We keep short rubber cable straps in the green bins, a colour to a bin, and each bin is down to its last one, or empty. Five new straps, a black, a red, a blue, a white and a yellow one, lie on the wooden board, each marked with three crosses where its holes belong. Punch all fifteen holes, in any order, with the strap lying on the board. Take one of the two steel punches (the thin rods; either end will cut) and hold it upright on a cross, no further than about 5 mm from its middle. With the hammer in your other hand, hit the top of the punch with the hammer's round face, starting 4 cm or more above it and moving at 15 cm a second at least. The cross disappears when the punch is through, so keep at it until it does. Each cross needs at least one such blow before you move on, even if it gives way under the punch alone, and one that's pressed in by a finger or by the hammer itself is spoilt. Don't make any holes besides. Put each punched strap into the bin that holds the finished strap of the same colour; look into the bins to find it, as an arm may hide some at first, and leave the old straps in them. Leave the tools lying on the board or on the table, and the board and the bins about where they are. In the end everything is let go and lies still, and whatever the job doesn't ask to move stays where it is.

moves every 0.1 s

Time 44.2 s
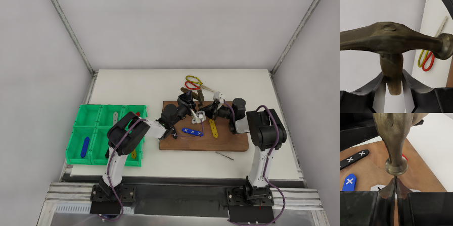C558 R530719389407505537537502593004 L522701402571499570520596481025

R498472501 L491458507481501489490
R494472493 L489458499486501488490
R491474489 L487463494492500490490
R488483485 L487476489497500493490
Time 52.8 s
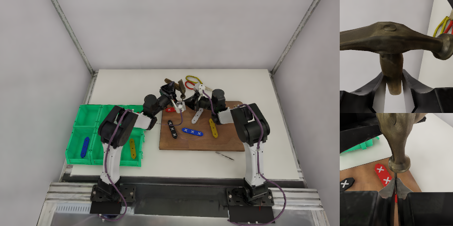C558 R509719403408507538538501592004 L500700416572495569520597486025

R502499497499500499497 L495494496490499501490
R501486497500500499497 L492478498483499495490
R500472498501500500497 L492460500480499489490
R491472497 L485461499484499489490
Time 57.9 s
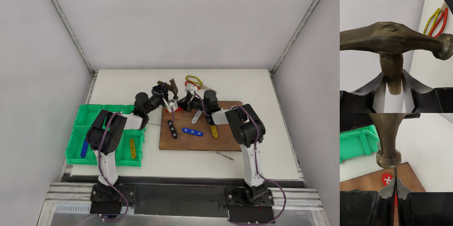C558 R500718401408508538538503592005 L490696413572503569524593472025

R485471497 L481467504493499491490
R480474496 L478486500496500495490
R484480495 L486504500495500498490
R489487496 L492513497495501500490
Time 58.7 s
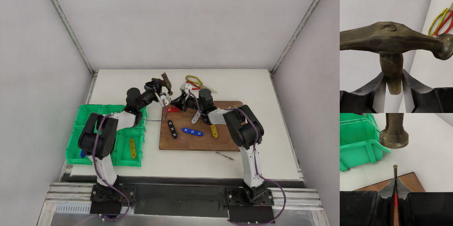C558 R493715400407508537537502593005 L483692414571502570530590467025

R492500500 L493510498
R493503500 L494511498
R496502501 L496507498
R497500501 L498505499
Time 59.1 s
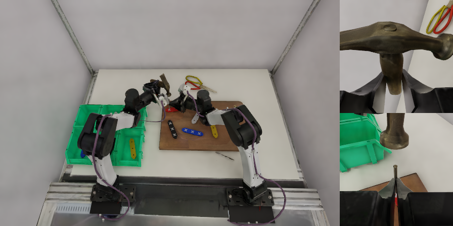C558 R491716399407508537537502593005 L481694414571503570529589466025

R499497501 L499505499
R499496501 L500505499
R499496501 L500505500
R499497501 L500506500
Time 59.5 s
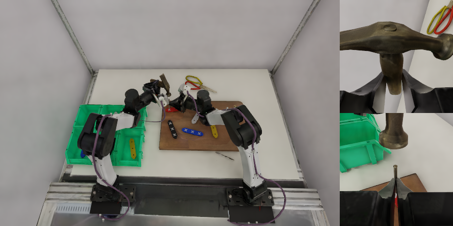C558 R491716399407508537537501593005 L481693413572502570530590467025

R499497501 L500506500
R499498501 L499506500
L500507501
L499505501
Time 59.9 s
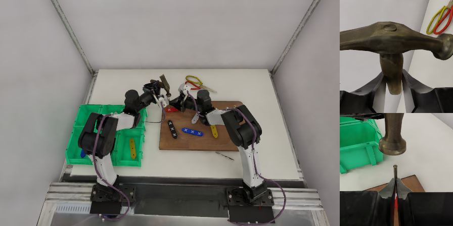C558 R491715400407507537537500593005 L481694413572501569530590467025

L499502501
hold
hold
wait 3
R500506499499501499496 L500484501495499494490
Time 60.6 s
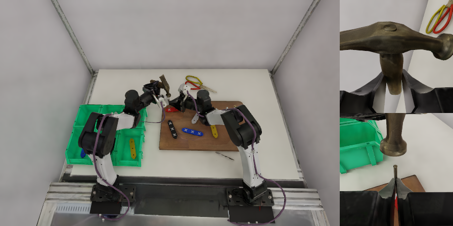C558 R491716400407507537537500593005 L481695413572502570530589467025

R501513499 L498469502490499488490
R501513498 L498468503490499489490
R502515498498500498496 L500480502500499497490
R503514497497500498496 L502495500512500506490
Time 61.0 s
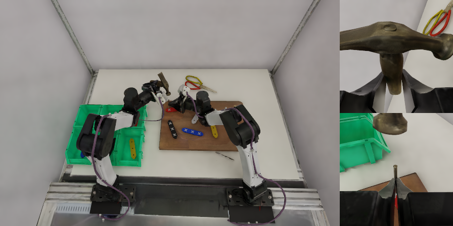C558 R491718400408507537538501593005 L480693414571503570536585460025

R504513496497500498496 L505517496518500513490
R505515495496500498496 L507533494522500518490
R505515495496500498496 L507545493522499521490
R505515495496500498496 L511542492524499522490
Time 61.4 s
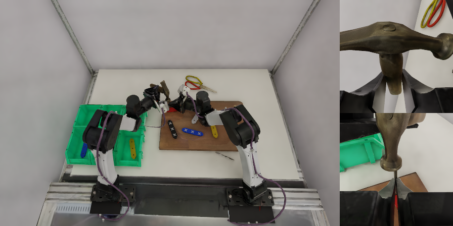C558 R491718400408508538538501593004 L480702413571500570524594475025

R504509496497500498496 L508505496517499512490
R503502496499500499497 L503495498501499504490
R503499496 L499493501489499500490
R502485497500500499497 L497476503482500493490
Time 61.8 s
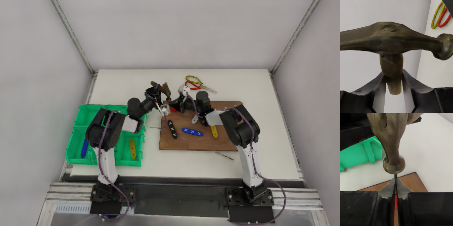C558 R491719400408508538538502592004 L481701412572497570520597483025

R501472497 L496458505479500487490
R501470486501500500497 L499455494484500488490
R502469475 L500458483491500491490
R502474465 L503478470494500495490
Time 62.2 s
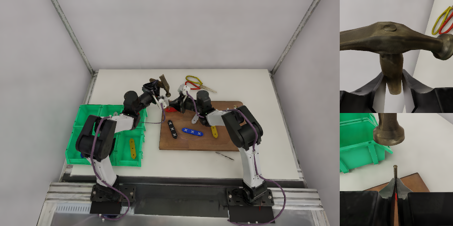C558 R491715397408509538538503592004 L480689410571498570529592473025

R503483459 L504498463494500498490
R503486471 L505510471493500500490
R503487476503500501497 L506509474495500500490
R504484480504501502497 L504501478
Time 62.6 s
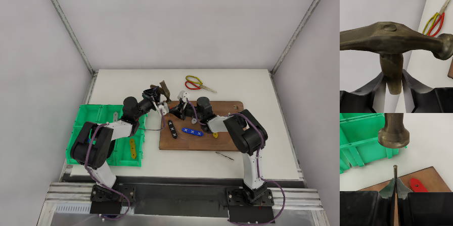C558 R491716388407511536537504593004 L481692402573501569529590468025

R504484479504501502497 L501497477
R503482481505501503497 L502491480
R502484486505500503496 L502490485
R503487490505501503496 L502493490502498498490
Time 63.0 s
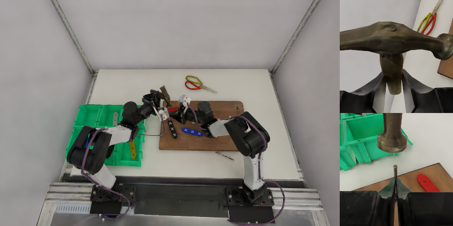C558 R491717382407510536537503593005 L481694396572503569528590466025

R503490491504501502496 L502497491
R502491491504501502496 L502497491
R501492491504500502496 L502496491503499498490
R502492491504500502496 L502495492503499498490
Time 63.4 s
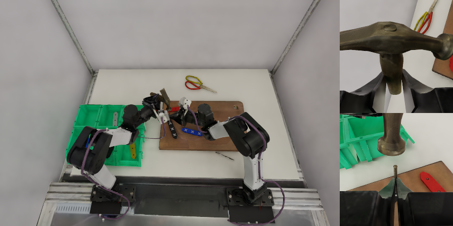C558 R492718380408510537537502593005 L481697394572504569529589465025

R503493493503500502496 L503494493503499498490
R503493494503500502496 L503492495503499498490
R502492496 L503492497503499498490
R502493496 L502492498
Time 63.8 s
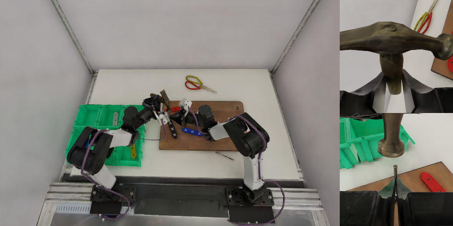C558 R492717379407508537537501593005 L481697393572503570529589466025

R502494496 L502492498
R502495496 L503494498
R502496496 L503495497
R501496496 L502495498
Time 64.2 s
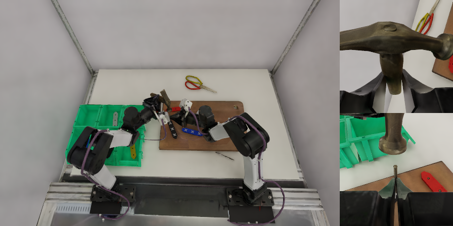C558 R492718379407508537537501593005 L482696392572502570530590467025

R501493498 L501495498
R500492499 L499495500
R500492500 L499495500
R500494500 L500495499
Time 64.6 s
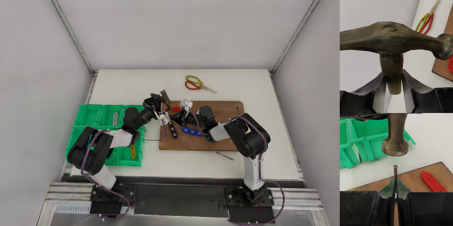C558 R492717378407508537537501593005 L482696392571502570530589467025

R500497500 L500496499
L500497499
hold
hold
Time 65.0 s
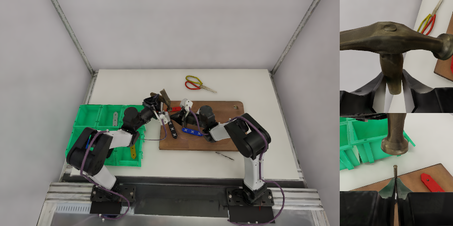C558 R492716378407507537537500593005 L482695392571501570531590468025

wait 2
R500506500498501498496 L500486501494501496490
R500512499497501497496 L499471502489501491490
R500513499497501497496 L499469502488501490490
R502516499496501497496 L501488504498501498490
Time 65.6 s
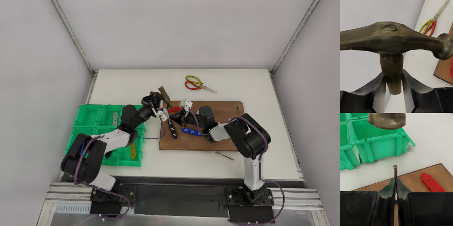C558 R492716378408507537538500593005 L482687391571498570537586464025

R503519499495500496496 L504519503506501508490
R504521498495500496496 L506550501510501517490
R505522498494500496496 L505562499514500522490
R505521499495500496496 L507557496519500523490
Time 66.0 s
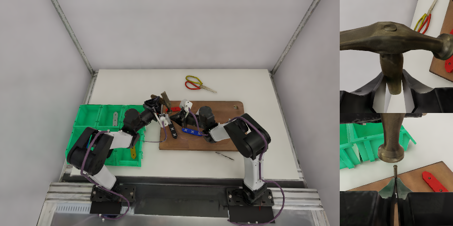C558 R492717378408508537538501593005 L482697391572503570529590467025

R504519499495500496496 L509543495525500522490
R502510501498500498496 L503506500518499511490
R501503502 L497494503502499504490
R500499502500500499497 L493492505490499501490
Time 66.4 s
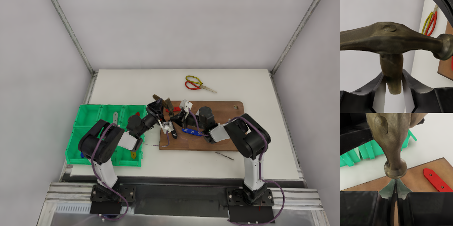C558 R493718377408510538538502592004 L485700389573496569519597485025

R499486503 L492476507483499494490
R498472503501500500497 L493462510480500488490
R501472495 L497473504482499490490
R502477489 L501489496486500494490
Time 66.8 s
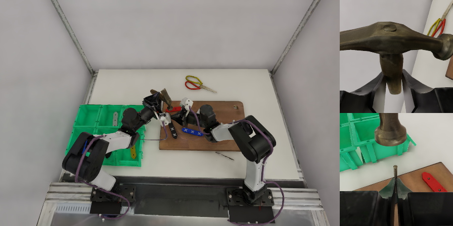C558 R493713377408509538538502592004 L483687390572495570529593477025

R504491485 L505511488488500498490
R504507486 L505523492488500501490
R504516490498500497497 L504527493490499503490
R503515495 L501524496493499503490
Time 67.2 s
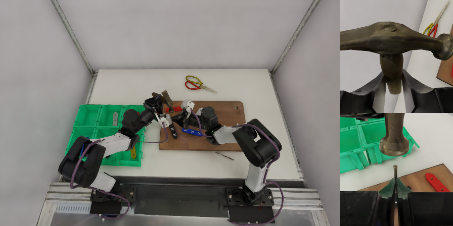C558 R494710373408508537538501593004 L485687386573497569531590471025

R503514496 L499520496495498502490
R502512496 L500518496496499502490
R501512496 L501515497497499501490
R501513496 L501512497
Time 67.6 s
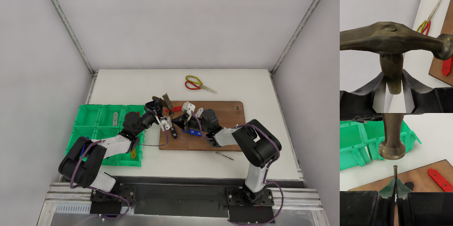C558 R495712370408509537538501593004 L485692384572501569530590468025

R501514497 L501511498
R501513499 L501510499
R500512501 L501508501
R500512501 L500507503
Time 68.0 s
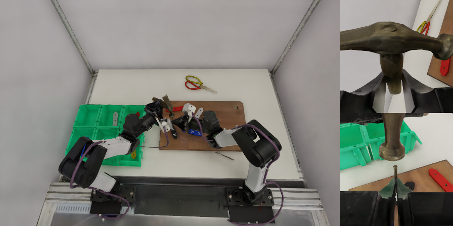C558 R495712369408507538538500593004 L485692383572500569530590468025

R500513501 L500508503
R500514501 L500509503
R500514501 L500509503
R500513501 L500507502
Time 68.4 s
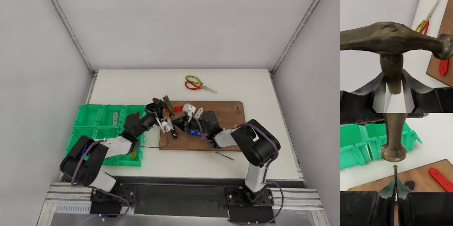C558 R495713370408507538538500593005 L485694383572501569530590468025

R500510501 L500503501
R500504501
hold
hold
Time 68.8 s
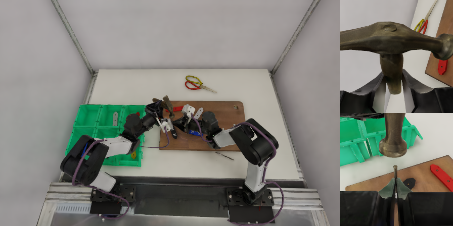C558 R495716370408509538538501593005 L485695383572502570530590467025

hold
R500505500 L499485502495500495490
R500512501499500500496 L497470504490500489490
R501512500 L497469504490500489490
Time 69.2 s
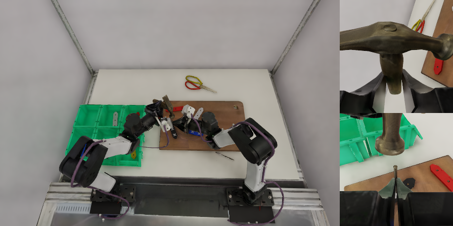C558 R495717370408509538538500593005 L485694383572503570533586462025

R502513499497500499496 L501482503500500497490
R503509499497500499496 L502507501510500507490
R504512498496500498496 L504535498514500515490
R505514498495500497496 L504547495519500520490
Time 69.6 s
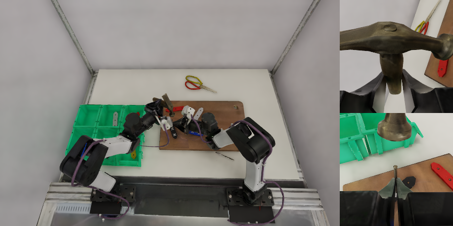C558 R495718370408509538538500593005 L485697383571503570531588465025

R505514498495500497496 L506544492523500522490
R504514498495500497496 L508529492528500521490
R503507498496499498496 L503502496518500512490
R502501499497499499497 L497492498502500505490
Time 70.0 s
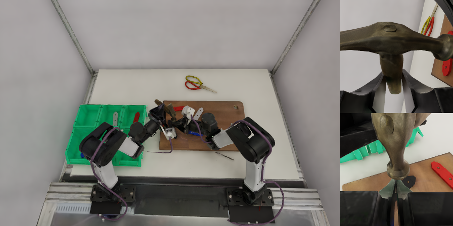C558 R495719370408510538538500592004 L488701382572493570522597487025

R502498499498499499497 L494490501490500502490
R501484500 L493474503484501495490
R500471500499500500497 L493459506481501489490
R503471492 L498469500483501490490
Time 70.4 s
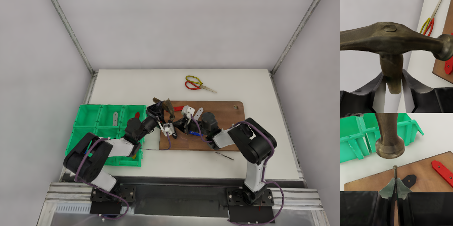C558 R495718369408511538538501592004 L486694382571497570525594479025

R504472486 L504483491486501494490
R505481482 L508504483489502498490
R505495484 L507515488490501502490
R505503488 L504517490493500502490
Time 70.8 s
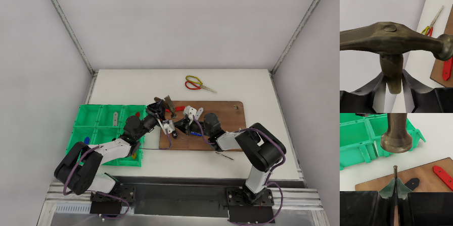C558 R496712365407509537537500593004 L488688379572498569531590470025

R504504492 L499515493495499502490
R504504492 L499513492497499501490
R502502493 L500510492
R502499494 L501507493
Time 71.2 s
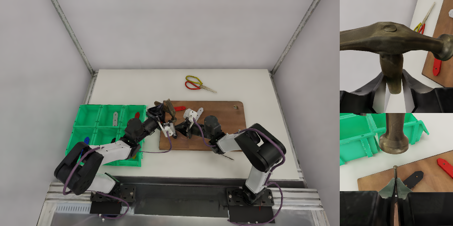C558 R497715363408512537537501593005 L488693377572502570529590467025

R501499495 L501505494
R502501495 L501503494
R501500497 L501502496
L501502497
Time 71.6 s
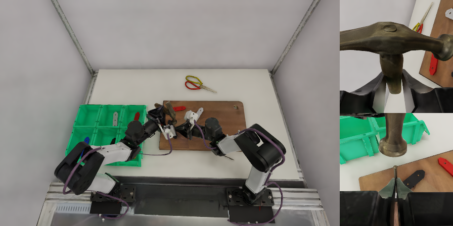C558 R498716361408510537537500593005 L488694375572502570530590467025

hold
hold
hold
hold
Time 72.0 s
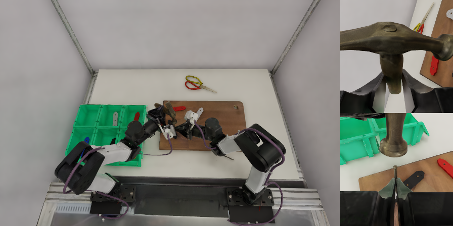C558 R498715362408510537537500593005 L488694375571501570530590468025

hold
hold
hold
hold
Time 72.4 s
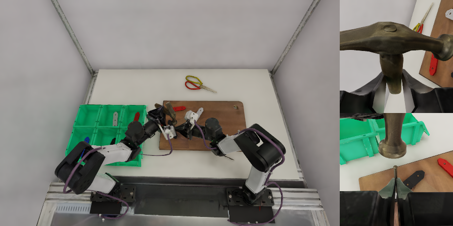C558 R498715361408510537537500593005 L488694375572501570530590468025

hold
R500509500 L498486502494500495490
R500516499498500498496 L497471504488501489490
R501519499497500498496 L498486502495500495490
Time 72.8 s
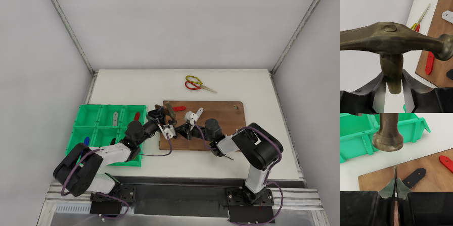C558 R498718361408510537538501593005 L488693374572503570533587463025

R502515499497500498496 L502499501506500503490
R503514498497500497496 L504524499514500512490
R504516498496500496496 L504542498518500519490
R504516498496500496496 L505543494522500521490
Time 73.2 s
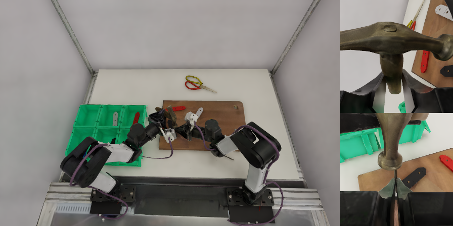C558 R498719361408510537538501593004 L489702374572504569526591468025

R504516498496500496496 L506529494528500520490
R503508498497500497497 L502504497517499512490
R502503498498500498497 L496493499501499506490
R502500498 L493491502489500503490
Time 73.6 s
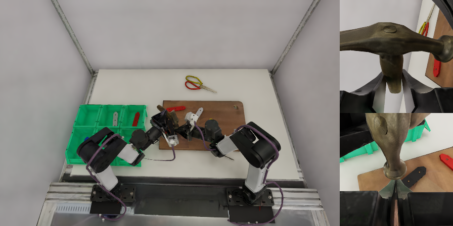C558 R498719361408510538538502592004 L491700373572495569521597485025

R501486499499499498497 L491475504483500497490
R500473499500499498497 L493463507480501490490
R510472504 L506473514482501492490
R520472511 L520483517486501495490
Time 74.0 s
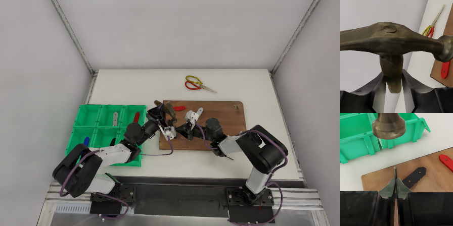C558 R499715361408511537538503592004 L489687375571494570531592477025

R527483517 L530505518489502500490
R529493518 L530518516490501503490
R524494514502498500497 L526515514493500502490
R515492507503496500497 L517502512497499500490
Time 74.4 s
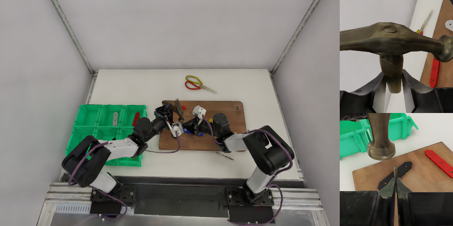C558 R507714366409512540541504591004 L497694378573503569528590466025

R510495504504496500497 L513493512
R508498503504496500497 L510491511
R508501504504497500497 L510493509
R508503504503498500497 L510492508502499498490
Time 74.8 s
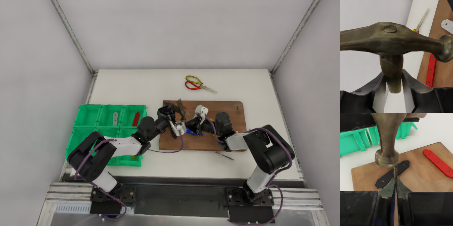C558 R509714367408511538539503592004 L499697379572506569527589464025

R509504504503498500497 L510489508503500497490
R509504503503498500497 L510486509504500496490
R509504503503498500497 L510485510505500496490
R507503502503498499497 L509484508505500496490
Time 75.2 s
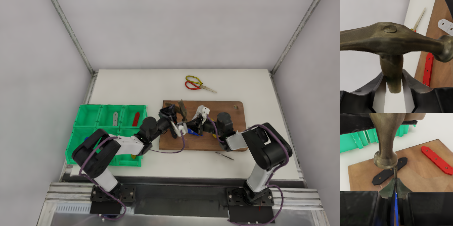C558 R511716367408511538539504592004 L501700380572507569527589464025

R505500501503498499497 L507482507505500496490
R504498501503498499497 L506479506505500496490
R504498501503498500496 L505478506505500496490
R504498501 L505480506504500497490
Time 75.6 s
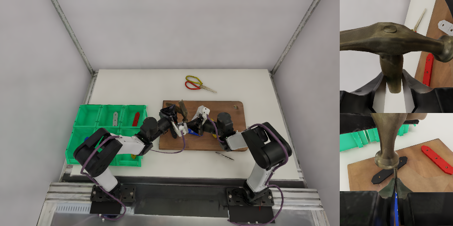C558 R511716367408511538538503592005 L501699380572505569527589465025

R504498501 L505480506504500497490
R503499501 L504483505503500497490
L502489503
L500496501
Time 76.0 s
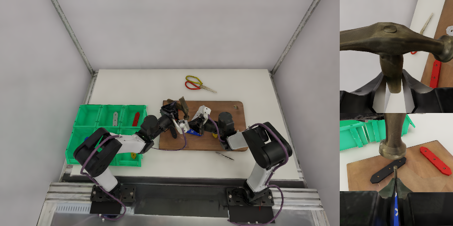C558 R512716368408510537537501593005 L503695382572501569530590467025

hold
hold
hold
R501506502498501498496 L498484502495500495490
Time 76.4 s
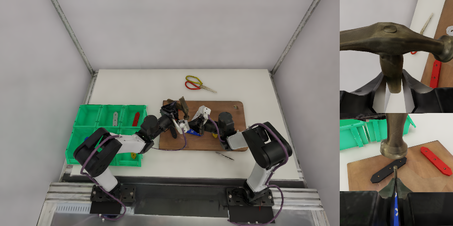C558 R512716368407510537537501593005 L503695382572501569530590467025

R501512502497501497496 L496469504489500489490
R501512502497501497496 L496469504489500489490
R502514502496502497496 L498491500498500498490
R503513501496502498496 L499526497506499509490
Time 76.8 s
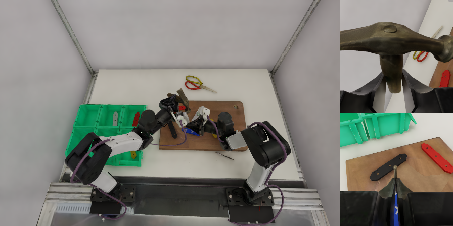C558 R512718367408512536537501593005 L503683383571494570540585466025

R504513501495502498496 L502558495510499519490
R504515500495501497496 L501571494514498524490
R504515500494502497496 L503568489518499525490
R504515500494502497496 L503553488523499523490
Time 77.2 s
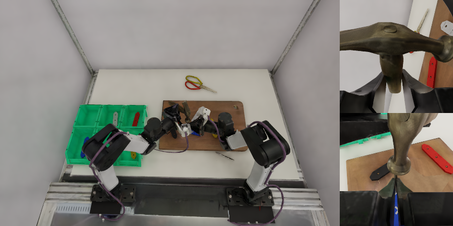C558 R512718367407511535536500593005 L505701382572503569524593471025

R503509501495502497496 L498512493516499511490
R502502501497502498496 L492495495503499505490
R501499501497502498497 L487492497491499502490
R500486502498502499497 L486476500485500495490
